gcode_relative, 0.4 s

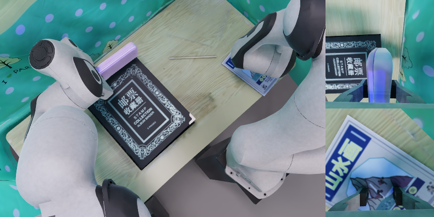R 221 -499 15, -6 6 -100, -70 -71 0, 42. L 513 2 188, 1 -27 -96, 100 -1 1, 29. Camera 146 31 1056, 16 -14 -98, -64 -77 0

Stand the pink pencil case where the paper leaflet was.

T1 G91 G1 X-21.9 Y36.0 Z0.3 A2.6 B2.7 C0.0 S44.2
T2 G91 G1 X-0.4 Y2.2 Z-0.4 A0.2 B0.2 C-0.1 S21.8
